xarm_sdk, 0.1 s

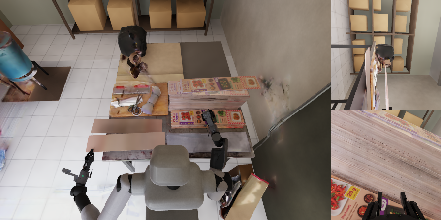R 505 -266 148, 95 9 -29, 19 -92 34, 34. L 264 546 61, 98 -17 5, -5 5 100, 3. Camera -122 25 1222, 52 0 -86, -2 -100 -2
right.set_servo_cartesian([504.5, -266.0, 147.6, 129.7, -63.4, 58.6])
right.set_gripper_position(416)
left.set_servo_cartesian([263.5, 546.1, 61.5, 86.9, 2.1, 80.3])
left.set_gripper_position(31)

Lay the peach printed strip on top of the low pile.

right.set_servo_cartesian([511.0, -219.2, 139.7, 113.4, -54.3, 72.6])
right.set_gripper_position(412)
left.set_servo_cartesian([274.4, 515.1, 110.0, 80.9, 5.5, 80.9])
left.set_gripper_position(0)
